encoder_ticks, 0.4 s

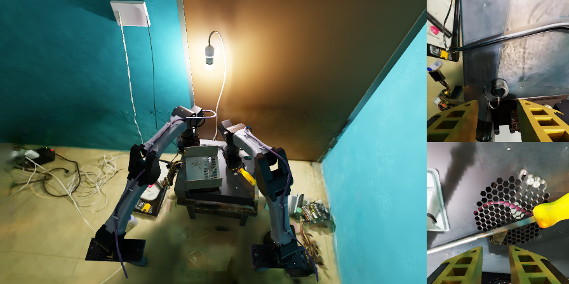R joints 25 127 99 -63 -1 96, 379 -127 23, -2 0 -100, -94 -34 2, 24. L joints -29 151 147 -89 5 -34, 418 62 48, -9 -6 -99, 9 -99 5, 37. Camera -128 -43 961, 56 0 -83, 3 -100 2
2335,3496,3177,1334,2041,3135,24,1718,3763,3719,1034,2110,1664,37

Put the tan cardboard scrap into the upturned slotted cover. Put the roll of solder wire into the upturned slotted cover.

2335,3496,3177,1334,2041,3135,25,1717,3741,3674,1089,2113,1663,37
